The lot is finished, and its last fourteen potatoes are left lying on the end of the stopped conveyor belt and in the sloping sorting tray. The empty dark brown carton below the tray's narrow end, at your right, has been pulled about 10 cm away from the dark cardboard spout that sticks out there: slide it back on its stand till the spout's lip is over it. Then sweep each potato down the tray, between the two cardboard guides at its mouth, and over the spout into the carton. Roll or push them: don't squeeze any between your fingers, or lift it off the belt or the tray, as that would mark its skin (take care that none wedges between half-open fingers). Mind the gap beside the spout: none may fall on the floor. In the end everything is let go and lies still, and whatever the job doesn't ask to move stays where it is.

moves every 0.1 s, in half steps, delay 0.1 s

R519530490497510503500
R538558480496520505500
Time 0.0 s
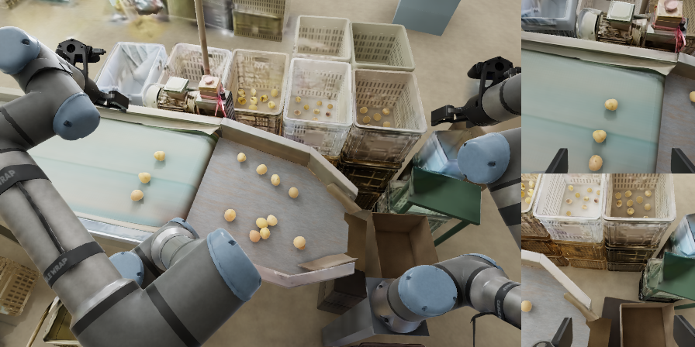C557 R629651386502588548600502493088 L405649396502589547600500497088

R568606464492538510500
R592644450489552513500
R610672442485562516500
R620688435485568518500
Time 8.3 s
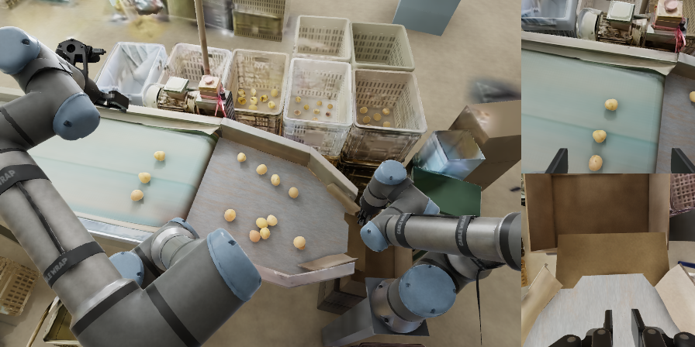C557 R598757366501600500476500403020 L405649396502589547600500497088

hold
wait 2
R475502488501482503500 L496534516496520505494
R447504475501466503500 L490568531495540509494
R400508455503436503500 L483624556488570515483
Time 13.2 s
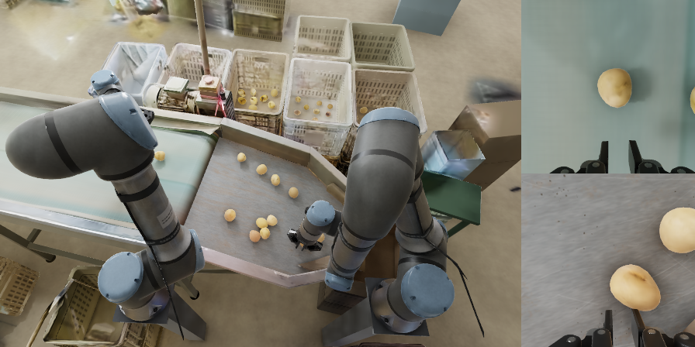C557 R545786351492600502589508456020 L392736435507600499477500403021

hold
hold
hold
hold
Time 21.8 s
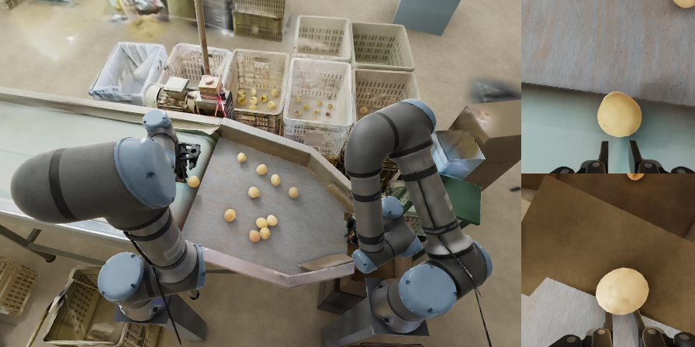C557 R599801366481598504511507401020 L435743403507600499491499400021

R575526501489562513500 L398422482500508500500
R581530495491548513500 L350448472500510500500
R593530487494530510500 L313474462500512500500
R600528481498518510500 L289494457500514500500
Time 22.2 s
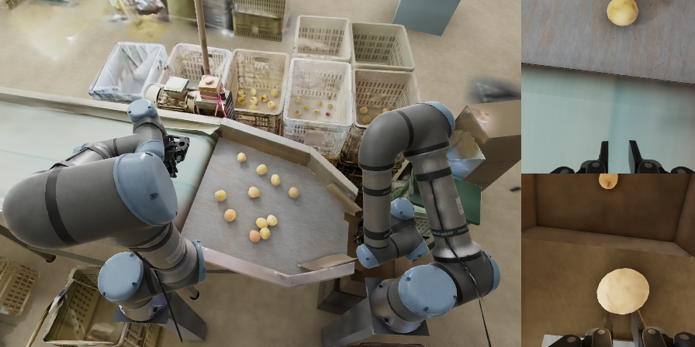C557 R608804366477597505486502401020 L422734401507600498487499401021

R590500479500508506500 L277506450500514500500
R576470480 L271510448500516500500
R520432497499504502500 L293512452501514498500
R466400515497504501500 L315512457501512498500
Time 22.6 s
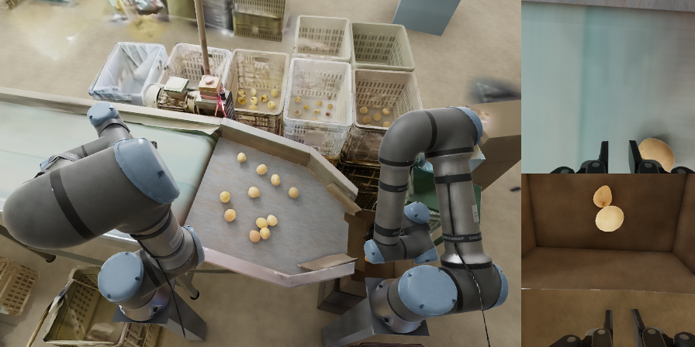C557 R619804365475597506482502402020 L395735396507600498481499402021

R410396549492526503500 L368508469501508498500
R368400580486548503500 L415506480
R342412604481566504500 L453504488
R327422622479578505500 L477502493
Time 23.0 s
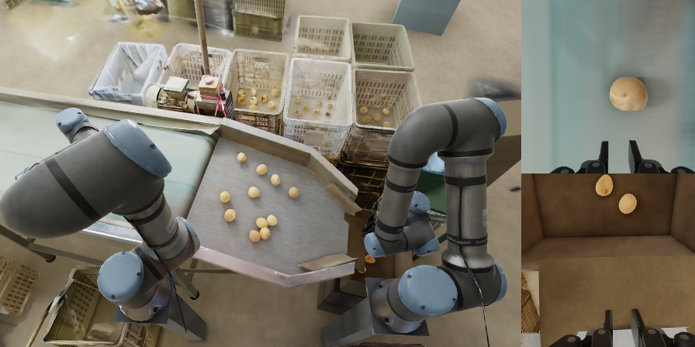C557 R608792372475597506470498405020 L380736392507600498478500402021

R319426632476584506500 L490502498
R315430635476588506500 L496500499
R314430636476590506500
R314430638476590506500
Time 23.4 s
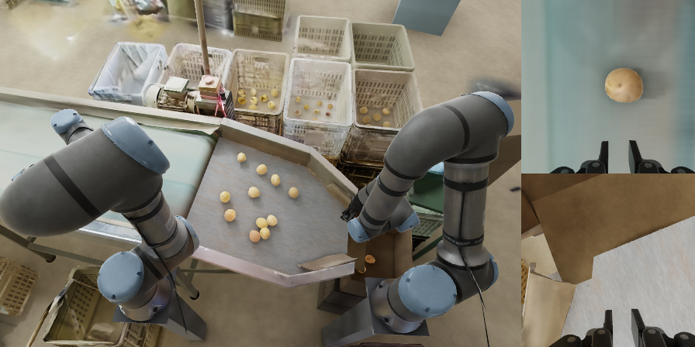C557 R586783388474597506439488422020 L379736392508600498478500402021

R314430638476590506500
R313430640476590506500
R313430640476590506500
R313430640476590506500
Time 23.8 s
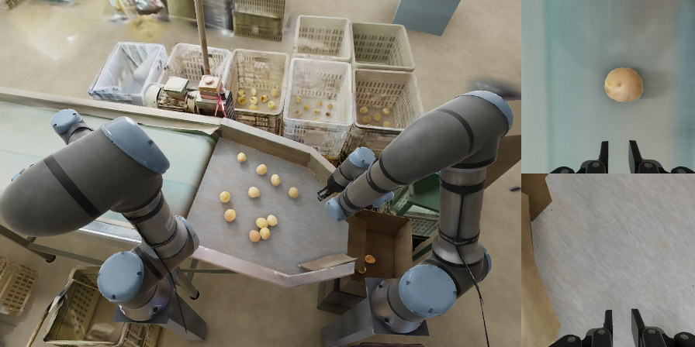C557 R564775405474596506415480452020 L379736392507600498478500402021

R331438626479580505500
R351446610480572503500
R396464576484550502500
R433478547489532500500
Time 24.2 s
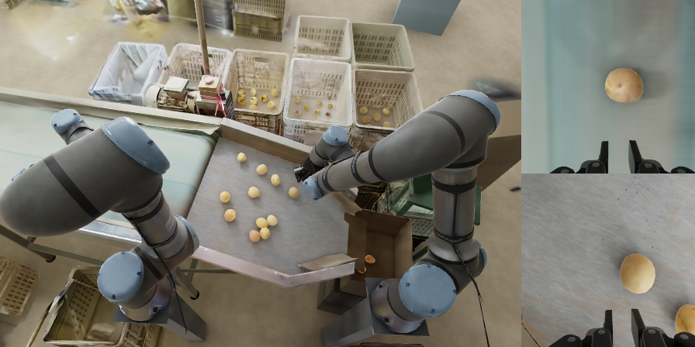C557 R544768420474596506404475484020 L379736392508600498478500402021

R463488524494518500500
R483496511498508499500
R492500503
hold
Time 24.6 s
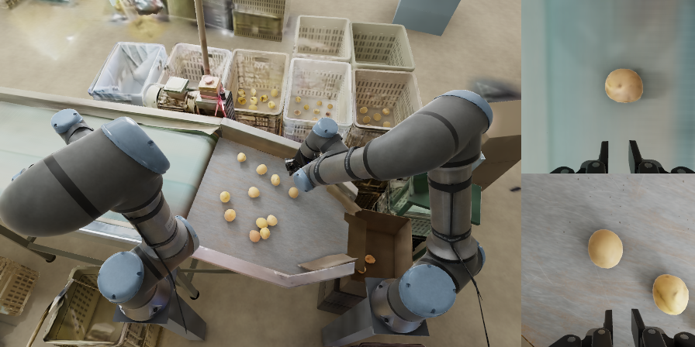C557 R540766423474596506404475492020 L379736392508600498478500402021

hold
hold
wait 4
R499530497
R497560492
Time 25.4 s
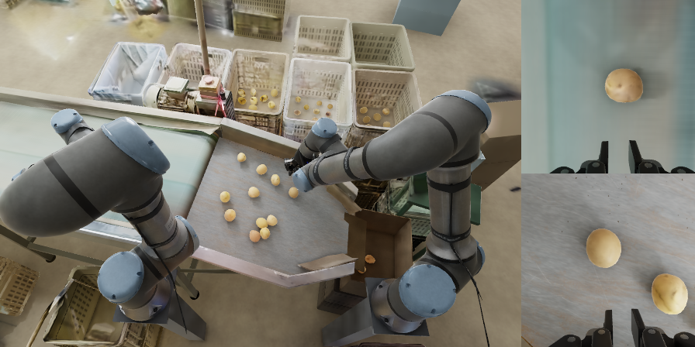C557 R540767423475597506403475492020 L379736392507600498478500402021

R494588489498498499500
R492606488
R498590478
R504566467
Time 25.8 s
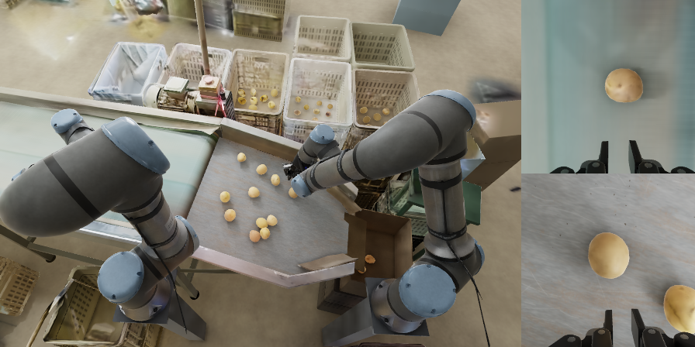C557 R539777422475597505403475491020 L379736392507600498478500402021

R512544451
R520526441
R530520434500498500500
R536516428502494501500
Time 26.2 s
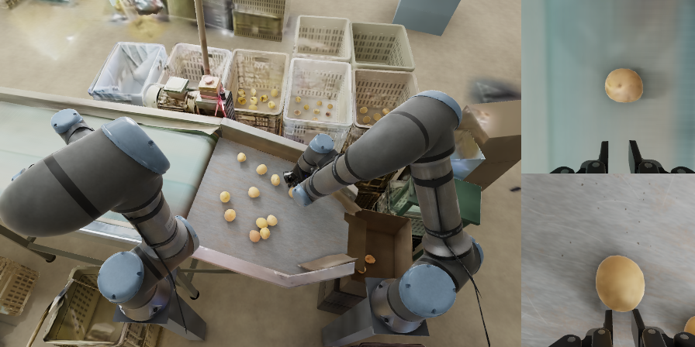C557 R541783416475597505403476491020 L379736392507600498478500402021

R538512429504482500500
R538510429509472499500
R540512430511460498500
R542512430514452497500
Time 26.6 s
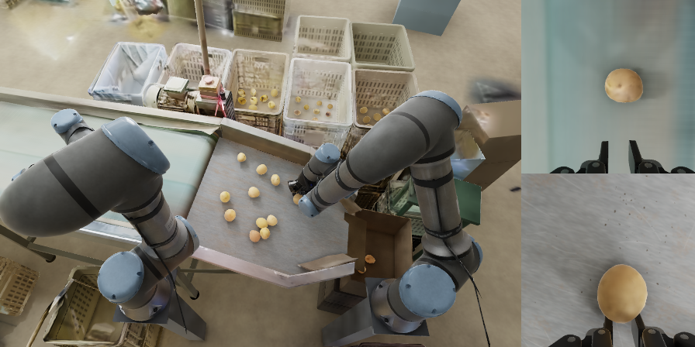C557 R545785407475597505405476482020 L379736392507600498478500402021

R543512433514448497500
R545512438516444498500
R544512442516436498500
R542512446519430496500
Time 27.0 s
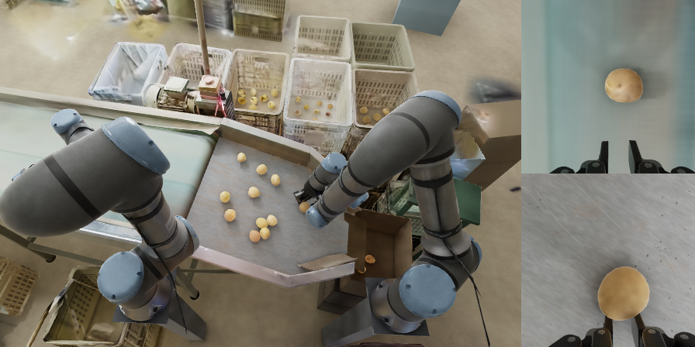C557 R551786399475597505411479460020 L379736392507600498478500402021

R541512449520424497500
R540514451521420495500
R541514454521416495500
R541514454521416495500
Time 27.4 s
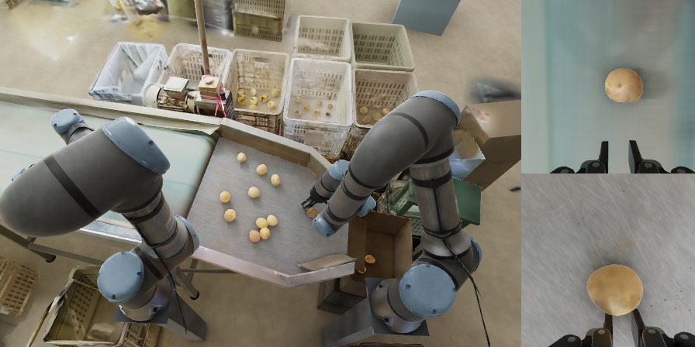C557 R556788393475597505428485432020 L379736392507600498478500402021

R549516457521422495500
R554516459519428496500
R573522460514448497500
R591526460509466499500
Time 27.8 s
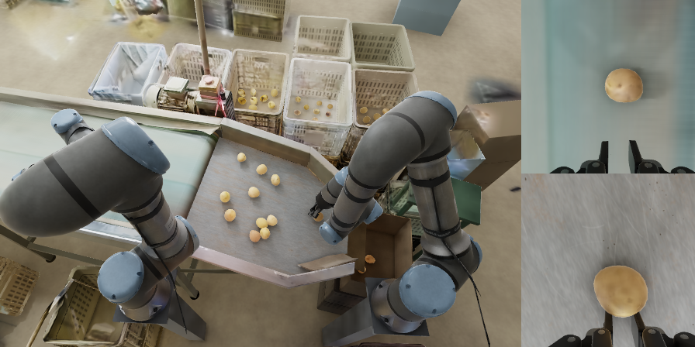C557 R562790388475597506453493412020 L379736392507600498478500402021

R621536454504480500500
R646544449502490501500
R665548444
R678552440
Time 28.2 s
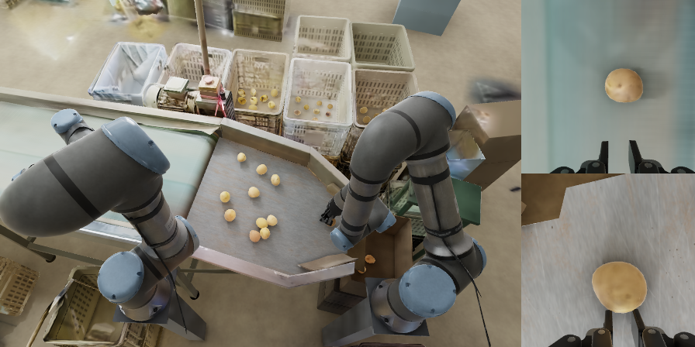C557 R577795383475597505461495408020 L379736392507600498478500402021

R672550442
R665548446
R643542450
R626538456
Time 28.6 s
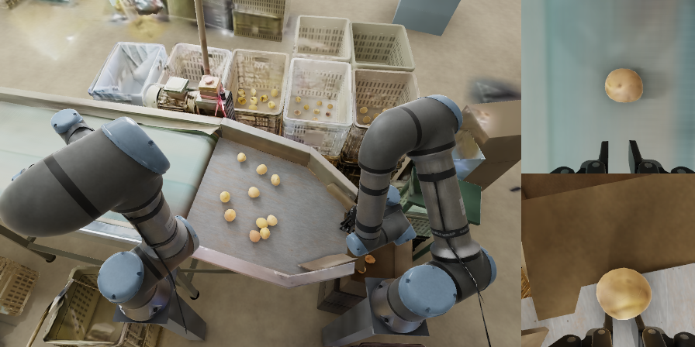C557 R598801376475597505461495408020 L379736392507600498478500402021

R621536459
R621536459
R605506466
R591476471
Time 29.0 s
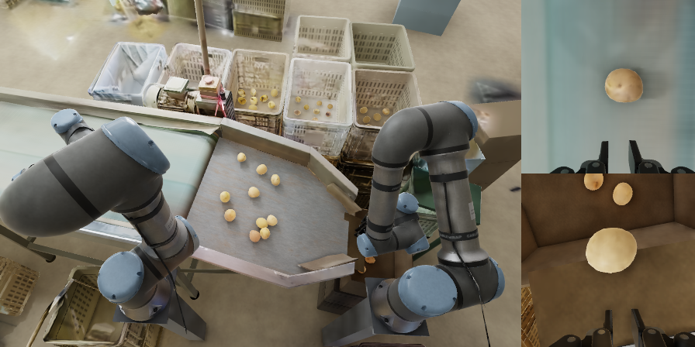C557 R612805372475597505461495408020 L379736392507600498478500402021

R529434492500502500500
R472400511500504500500
R410394549494524500500
R365398579489542502500
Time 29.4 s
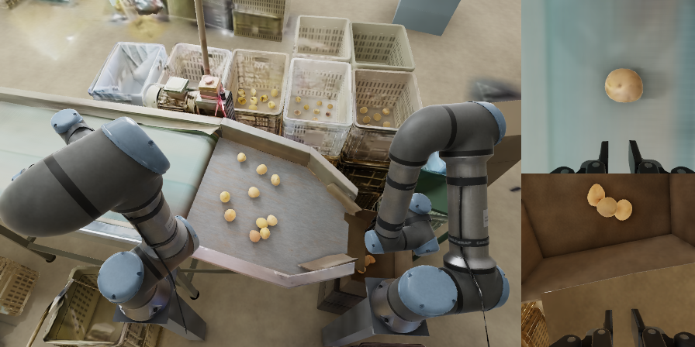C557 R615797371475597505460495408020 L379736392507600498478500402021

R336410604484560502500
R318418621481570504500
R308424630481576505500
R303426634481578505500
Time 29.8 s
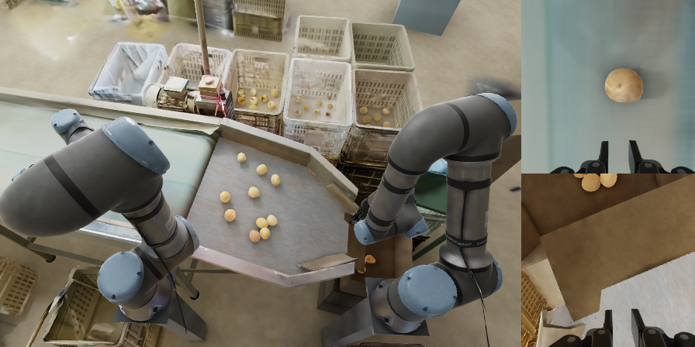C557 R595787384475597505439488422020 L379736392507600498478500402021

R302426636481580505500
R301428638481580505500
R301428638479580505500
R301428638479580505500
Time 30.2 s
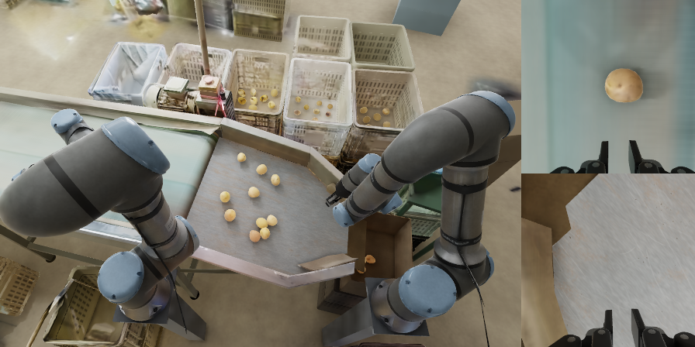C557 R572779400475597505417481447020 L379736392507600498478500402021

R301426638479580505500
R301426638479580505500
R301426638479580505500
R302430636479580505500
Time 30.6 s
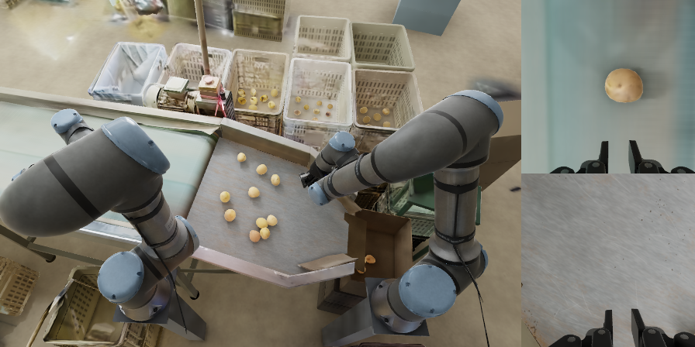C557 R548770417475597505405476479020 L379736392507600498478500402021

R322438622481572504500
R340444610484564502500
R387460576489546502500
R427474549493530502500
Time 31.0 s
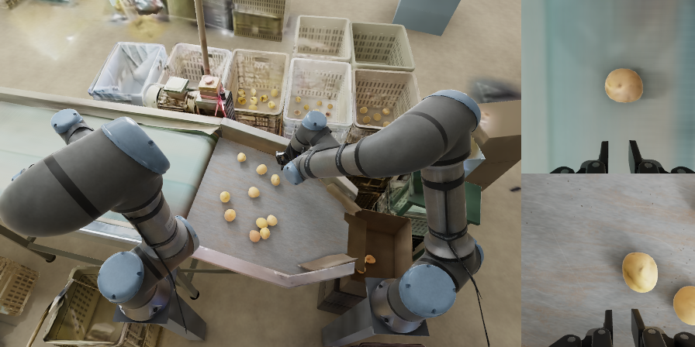C557 R527763431475597505404474509020 L379736392507600498478500402021

R459484527496516500500
R480492514497508501500
R491496507
R494498504
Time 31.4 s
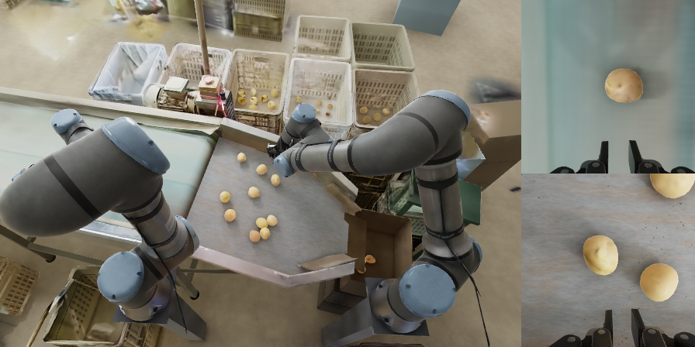C557 R523761435475597505405474516020 L379736392507600498478500402021

hold
hold
hold
hold
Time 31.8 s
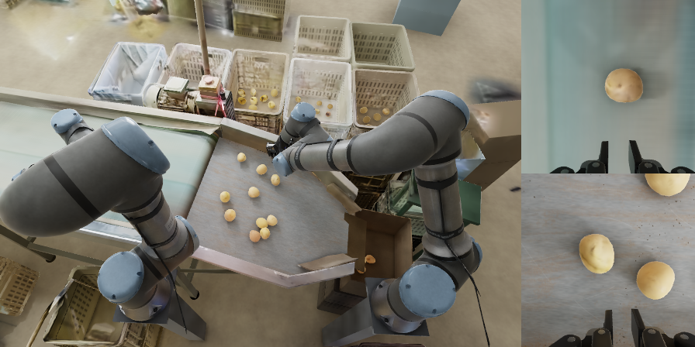C557 R522761435474597505405474517020 L379736392507600498478500402021

hold
R503530497
R505560493
R505586491
R506606490501500498500
R506588479
R507566466
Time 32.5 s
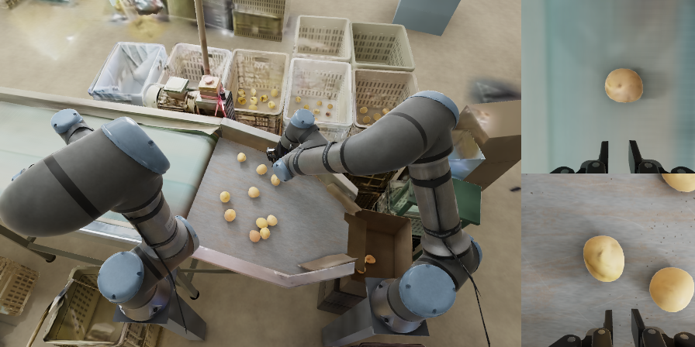C557 R523772434475597505405474517020 L379736392507600498478500402021

R508540452
R511524438
R515516429503496499500
R517510423503494499500
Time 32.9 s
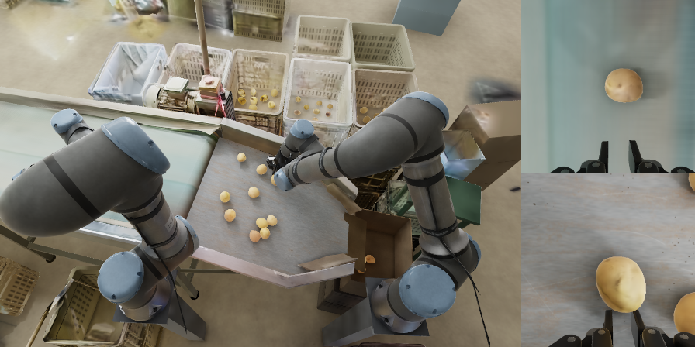C557 R524777427475597505405475516020 L379736392507600498478500402021

R517506423507478498500
R519506424511464498500
R521506422516446498500
R523506423519434496500
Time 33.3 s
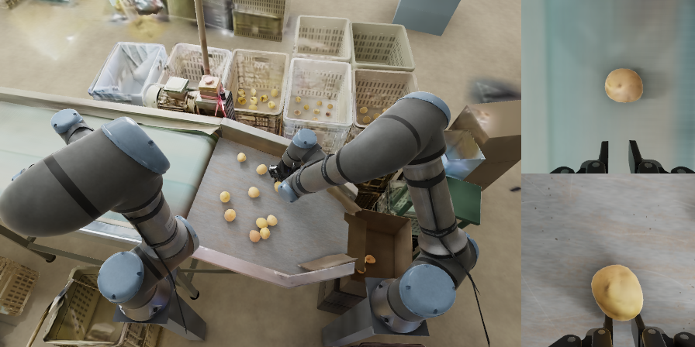C557 R526778418475597505403475506020 L379736392507600498478500402021

R527508425520426497500
R533508427521420495500
R535510432523414496500
R538510435524410494500
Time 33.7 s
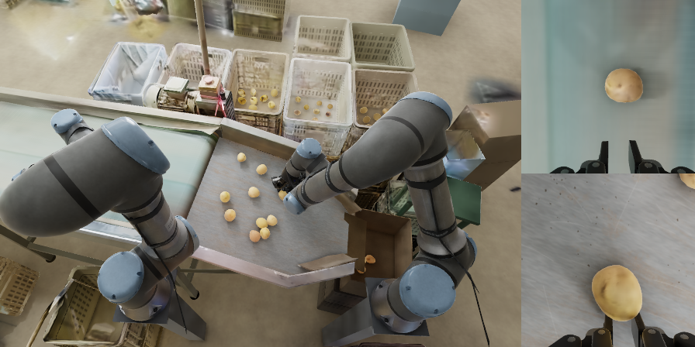C557 R529780409475597505406477474020 L379736392507600498478500402021

R538510440526400493500
R537510443528390494500
R542512446530388494500
R548514448530388494500
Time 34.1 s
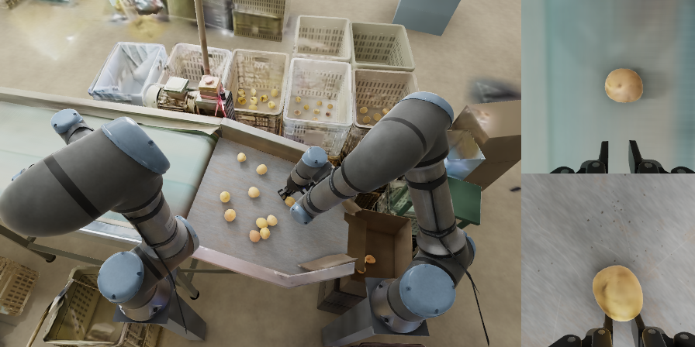C557 R534781402475597505426485435020 L379736392507600498478500402021

R559516452525410497500
R568518458519434496500
R599526455511458498500
R626534452507478498500
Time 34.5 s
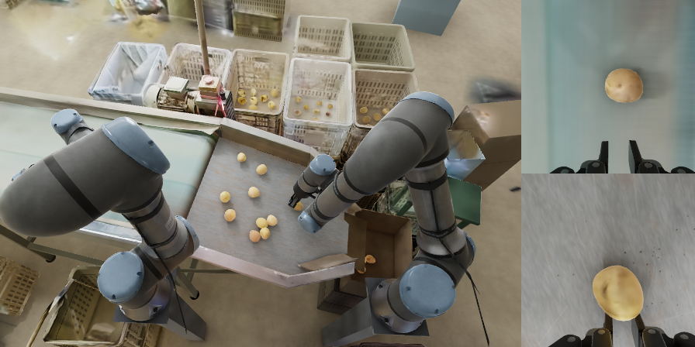C557 R541783396475597506453493412020 L379736392507600498478500402021

R652544445503488499500
R670548441
R680552439
R685552436
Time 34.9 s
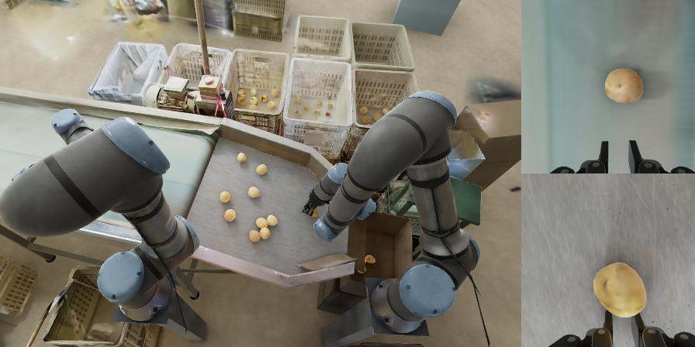C557 R559789390475597506458494409020 L379736392507600498478500402021

R688554435
R689554433
R689554433
R689552433
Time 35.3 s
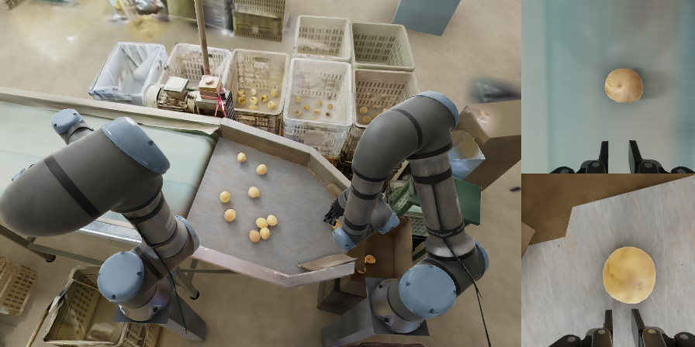C557 R582796383475597505458494409020 L379736392507600498478500402021

R669548441
R649542446
R635540451
R627540455
